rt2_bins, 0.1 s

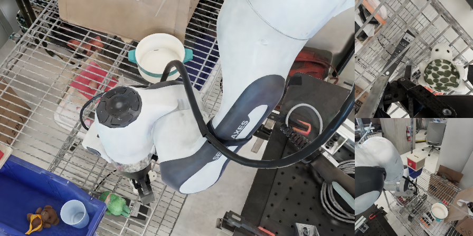R 571 141 6, 0 0 -100, -74 67 0, 80. Camera 371 351 848, 20 -41 -89, -90 -45 0

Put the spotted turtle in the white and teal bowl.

0 128 128 128 128 128 128 26
